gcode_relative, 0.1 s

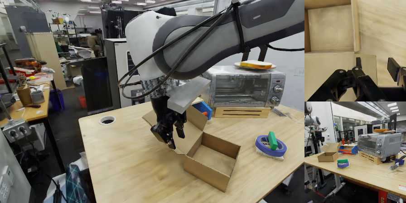R 540 378 161, -20 -24 -95, -30 94 -17, 44. Camera 266 634 475, 76 -47 -44, -52 -85 0

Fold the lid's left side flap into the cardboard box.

G91 G1 X0.0 Y0.0 Z0.0 A0.0 B0.0 C0.0 S44.3
